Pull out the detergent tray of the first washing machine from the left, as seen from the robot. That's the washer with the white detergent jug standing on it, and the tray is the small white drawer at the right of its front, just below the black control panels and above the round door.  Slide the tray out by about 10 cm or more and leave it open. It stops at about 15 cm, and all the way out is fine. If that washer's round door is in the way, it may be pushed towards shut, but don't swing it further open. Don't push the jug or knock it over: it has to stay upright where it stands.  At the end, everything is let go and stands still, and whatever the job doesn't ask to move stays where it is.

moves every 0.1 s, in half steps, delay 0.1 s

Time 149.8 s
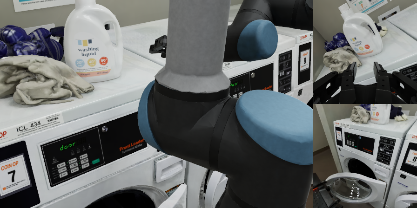C527 R502575461435531569574544550034

R542680592508502477500
R537700589508502477500
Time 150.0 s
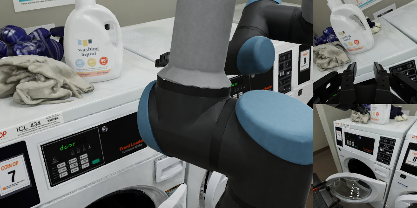C527 R505587468437534570577539550034

R531722585509502474500
R527756584510502472500
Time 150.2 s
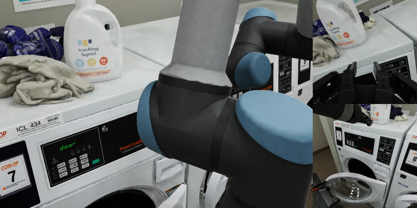C527 R508599474439536571579534551034

R519708563510502478500
R512728555510502476500
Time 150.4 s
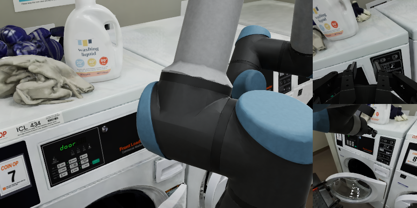C527 R509613479441538572581529551034

R506740540512502476500
R498762530511504474500
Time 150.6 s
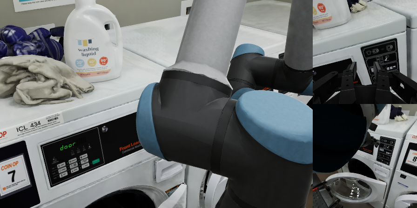C527 R510626482444539573583524551034

R497710518511502480500
R489714505511504480500
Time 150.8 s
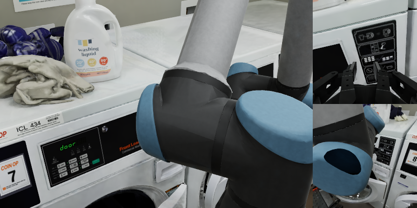C527 R510642485446541574584518551034

R485710492511504480500
R480712481511504480500
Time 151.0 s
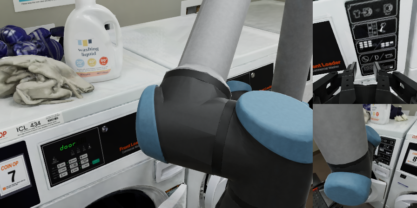C527 R510654485448541575585513551034

R477704471511504480500
R477682465509502483500
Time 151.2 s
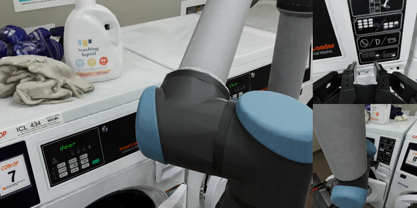C527 R509667485451542576586509551034

R479648465508502485500
R483608470505502490500
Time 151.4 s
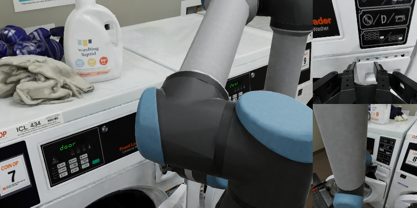C527 R508679483453542577586504550034

R489568478505502494500
R494538487
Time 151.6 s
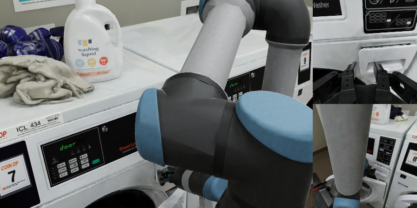C527 R506687481454543578586501550034

R496518495
R499508498
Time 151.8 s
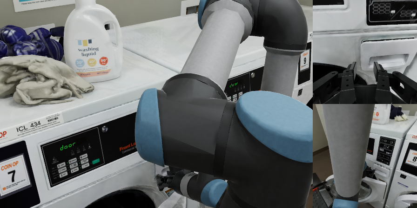C527 R506689480455542578587500550034

hold
hold
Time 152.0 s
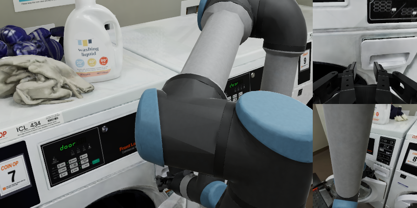C527 R506690479455542579587500550034

hold
hold
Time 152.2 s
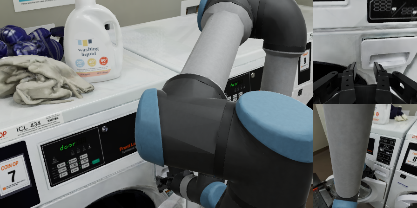C527 R506690479455542579587500550034

hold
hold
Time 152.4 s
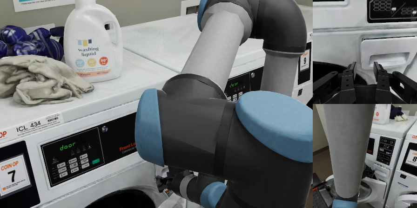C527 R506690480455542579587500550034

R497502505
R494504508
R493506512
R492508515
R490508516
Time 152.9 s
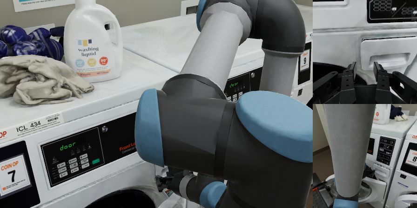C527 R505691480455542579587500550034

R489510514
R491508511
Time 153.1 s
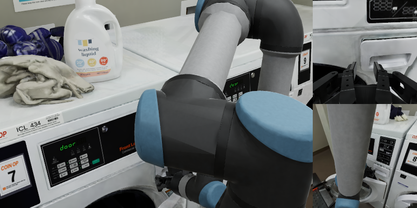C527 R505691481455542579587500550034

R493508511
R493508511
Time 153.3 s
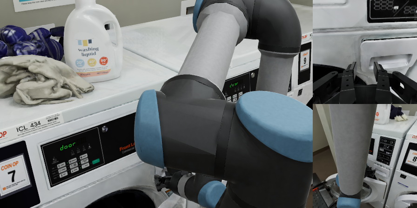C527 R504691482455542579587500550034

R494508508
R494508508
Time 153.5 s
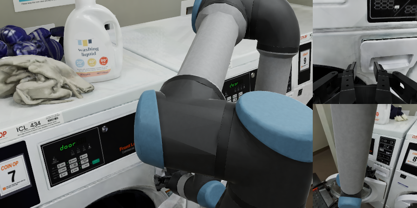C527 R504692483455542579587500550034

R494506508
R494506508
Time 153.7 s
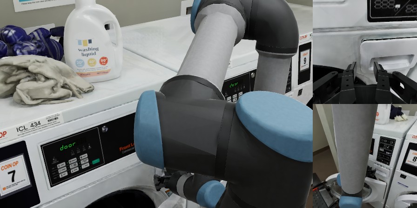C527 R504692483455542579587500550034

R495506506
R495506506
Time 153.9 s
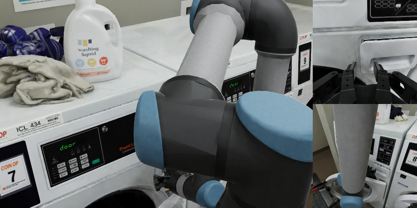C527 R503692484455542579587500550034

R495506506
R495506506
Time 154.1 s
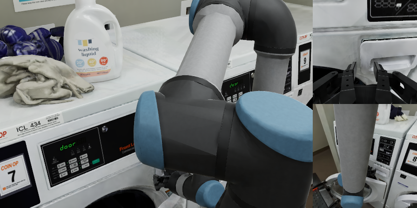C527 R503693484455542579587500550034

R495506506
R495506506
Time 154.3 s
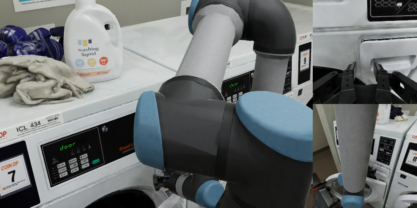C527 R503693484455542579587500550034

R495506506
R495506506
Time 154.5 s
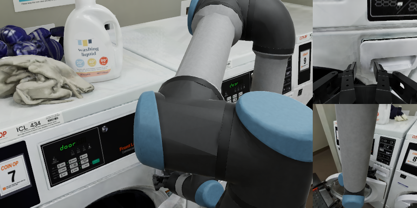C527 R503693485455542579587500550034

R495504506
R495504504
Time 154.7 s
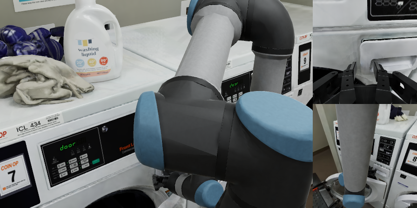C527 R503693485455542579587500550034

R497502503
hold
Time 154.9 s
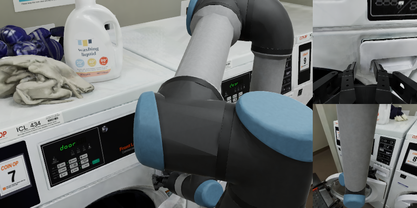C527 R502693485455542579587500550034

hold
hold
R500502500500500500474
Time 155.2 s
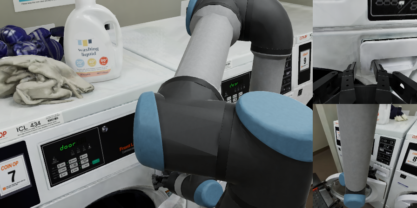C527 R502693486455542579587500550034

R500502500500500500474
R499502498500500500474
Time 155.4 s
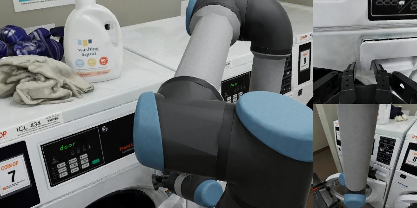C527 R502694486455542579587500550034

hold
R501500498500500500486
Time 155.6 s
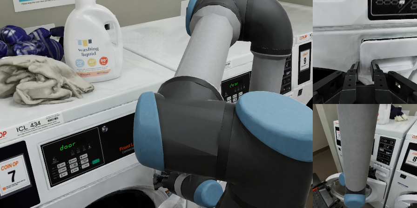C527 R502694486455542579587500550019

R506494492500500500492
R507496489500500500492
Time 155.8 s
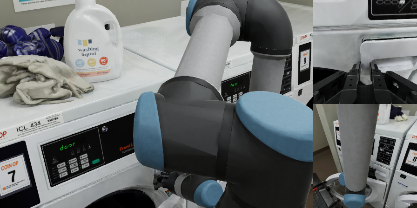C527 R502694485455542579587500550017

R510496484500500500492
R516498476
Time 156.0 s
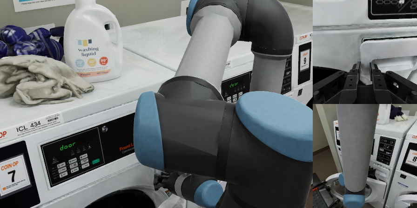C527 R503694485455542579587500550017

R521500471
R522500468
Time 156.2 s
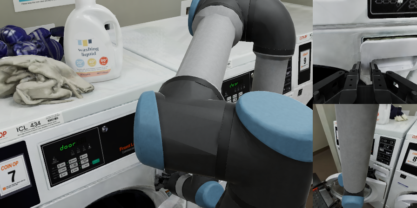C527 R503694484455542579587500549017

R525500465
R526500463
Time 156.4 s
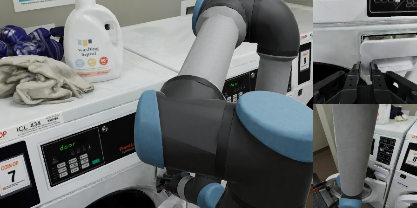C527 R505694482455542579587500550017

R528500460
R529500458
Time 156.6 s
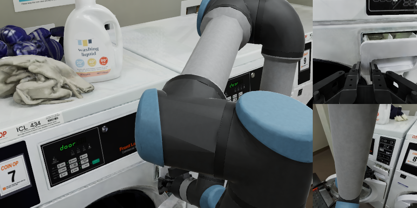C527 R506694480455542579587500550017

R529500458
R523500466
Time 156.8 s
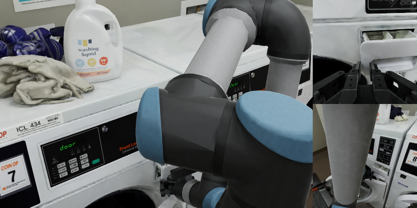C527 R508694478455542579587500550017

R523500466
R525500465
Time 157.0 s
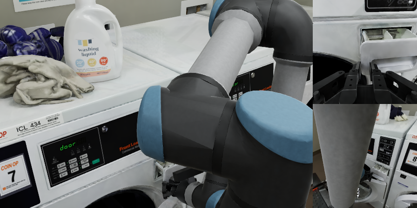C527 R509694475455542579587500550017

R526500463
R526500463
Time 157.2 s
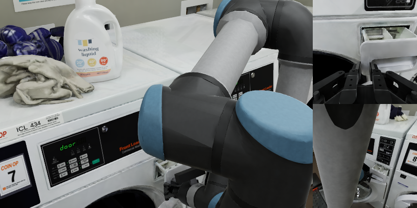C527 R511694474455542579587500550017

R525500463
R523500466
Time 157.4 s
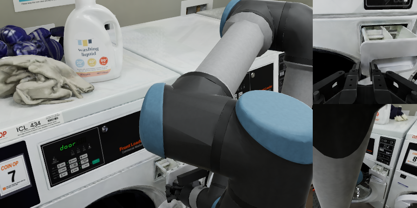C527 R512694471455542579587500550017

R522500468
R517500474
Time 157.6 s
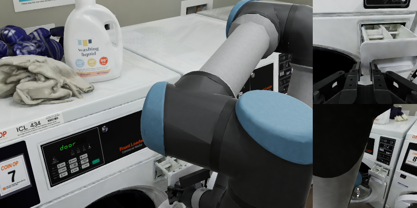C527 R514694469455542579587500550017

R516500476
R515500479
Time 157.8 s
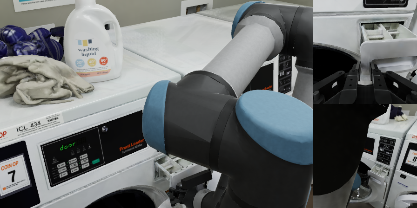C527 R515694468455542579587500550017

R515500481
R513500481
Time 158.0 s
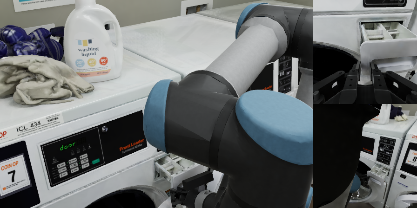C527 R516694467455542579587500550017

R513500481
R512500484
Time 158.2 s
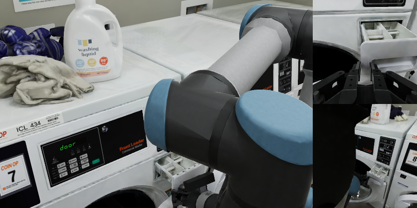C527 R516694466455542579587500550017

R510500484
R511500486
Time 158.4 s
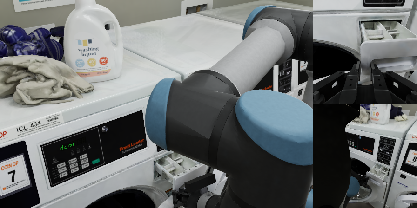C527 R517694465455542579587500550017

R509500487
R509500487
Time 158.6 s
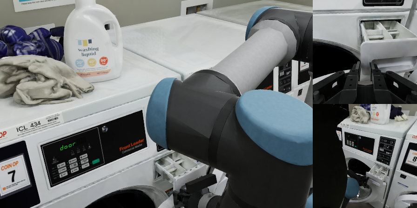C527 R518694464455542579587500550017

R507500489
R507500489
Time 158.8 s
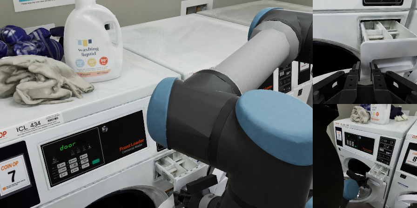C527 R518694464455542579587500550017

R505500490
R505500490
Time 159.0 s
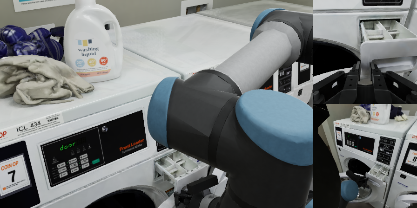C527 R518694463455542579587500550017

R506500492
R506500492
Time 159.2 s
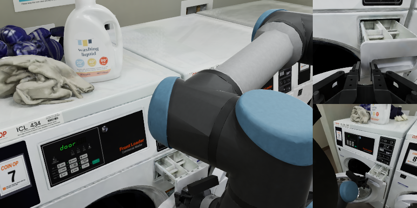C527 R519695463455542579587500550017

R506500492
R506500492
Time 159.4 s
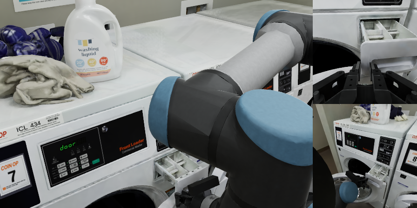C527 R519695462455542579587500550017

R505500490
R505500490
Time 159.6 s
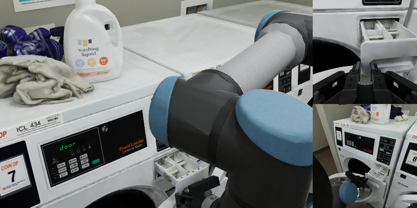C527 R519695462455542579587500550017

R506500492
R505500494
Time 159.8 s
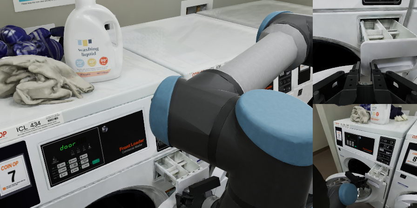C527 R520695461455542579587500550017

R503500495
hold
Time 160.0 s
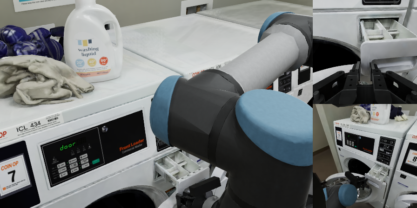C527 R520695461455542579587500550017

hold
hold
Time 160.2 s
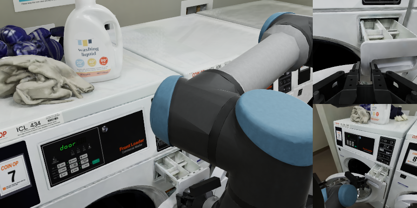C527 R520695461455542579587500550017

hold
hold
R501500498498500501540
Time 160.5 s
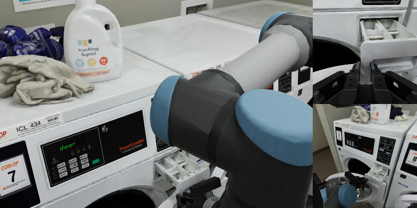C527 R520695461455542579587500550017

R501500498498500501540
R505496490498500501540
